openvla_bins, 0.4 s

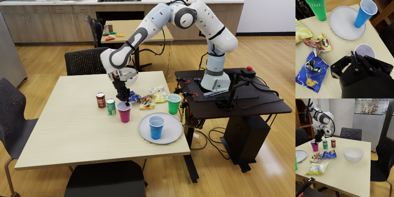R -124 33 1219, 38 90 22, -40 37 -84, 7. Camera 859, 0 -80 -60

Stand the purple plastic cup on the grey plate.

128 128 128 128 128 128 20
